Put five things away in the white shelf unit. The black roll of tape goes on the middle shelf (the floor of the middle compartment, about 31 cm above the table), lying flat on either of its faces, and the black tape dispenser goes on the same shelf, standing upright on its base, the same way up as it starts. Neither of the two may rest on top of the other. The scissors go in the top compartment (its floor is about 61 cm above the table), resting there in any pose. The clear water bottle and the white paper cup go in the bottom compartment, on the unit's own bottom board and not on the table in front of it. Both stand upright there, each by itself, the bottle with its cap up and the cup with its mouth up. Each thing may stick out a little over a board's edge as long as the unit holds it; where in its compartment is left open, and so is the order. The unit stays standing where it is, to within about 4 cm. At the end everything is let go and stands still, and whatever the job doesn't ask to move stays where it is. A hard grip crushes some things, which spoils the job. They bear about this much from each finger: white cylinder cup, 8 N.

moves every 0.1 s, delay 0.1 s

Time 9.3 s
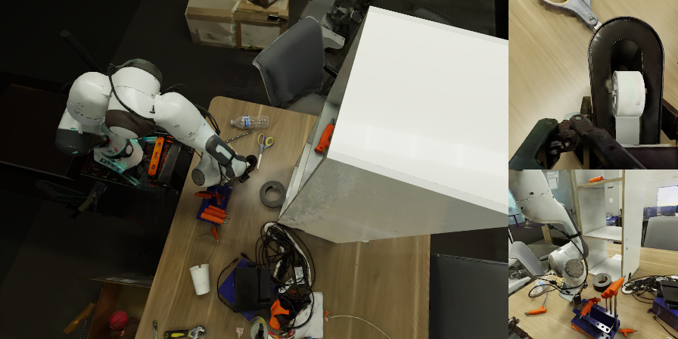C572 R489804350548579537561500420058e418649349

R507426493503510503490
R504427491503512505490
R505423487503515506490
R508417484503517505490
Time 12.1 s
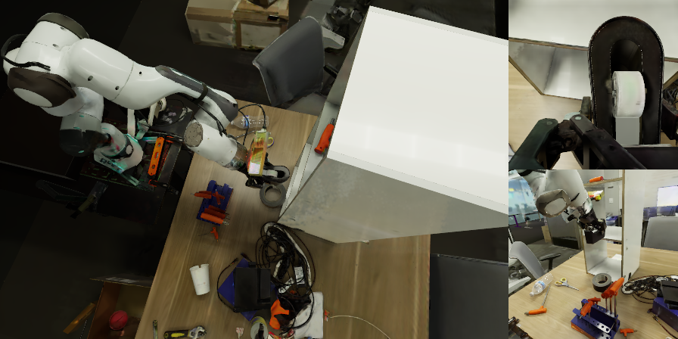C572 R514725317563577491482503402058e384621356

R498499501
R498500501
R498500501
R497500501
R497501501
R497501501
R497501501
R498501501
R498501501
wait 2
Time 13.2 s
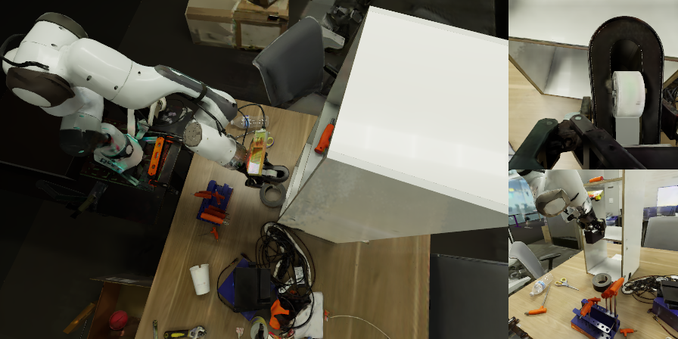C572 R513725317563577491482503402058e383621356

hold
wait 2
R511500496499501500490
R522501491499503500490
R535501486498504499490
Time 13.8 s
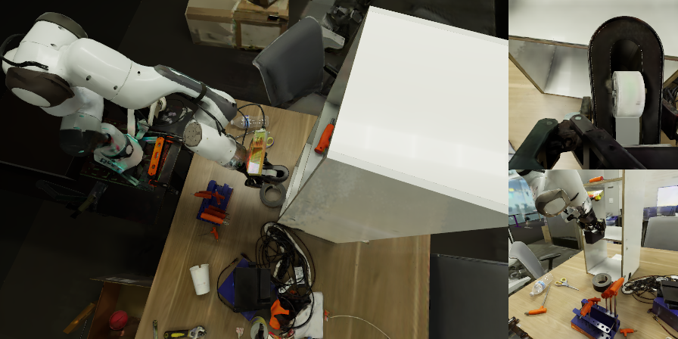C572 R513725317563577491482503402058e384621356

R548502481498505499490
R556504479498505498490
R561506477498505498490
R563508476498505498490
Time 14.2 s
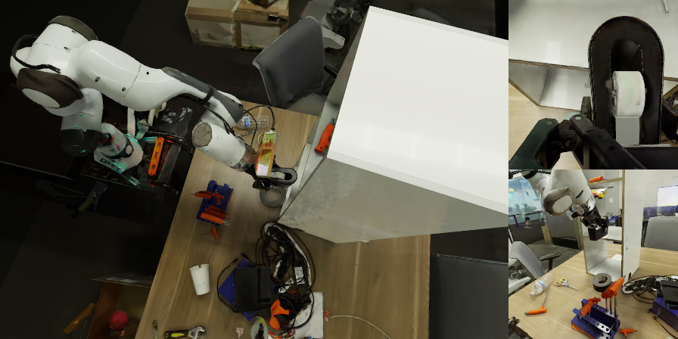C572 R522723314564576488479502402058e389623356

R563508476498505498490
R563508477497504498490
R561508478497504498490
R557508480497504498490e547539509
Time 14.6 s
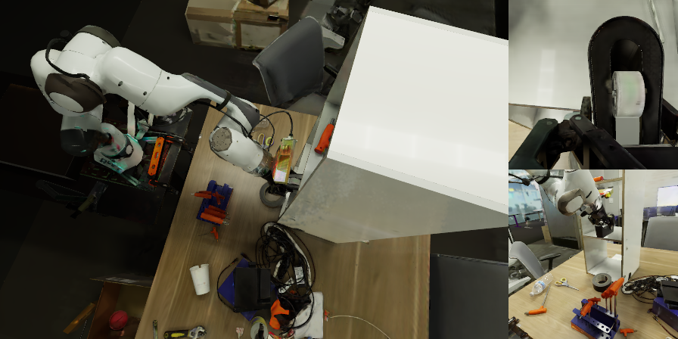C572 R535723308564575485476501403058e399630357

R547508484498503499490e540535510
R541511488498503499490
R536513491
R532515493
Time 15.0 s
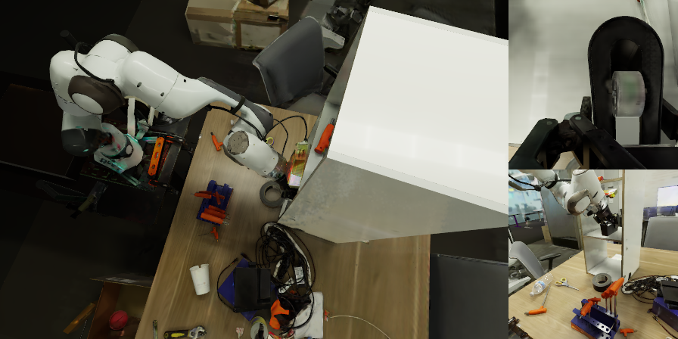C572 R545724304564575483475499403058e408636358

R528515493
R523514493
R519514494
R516515494
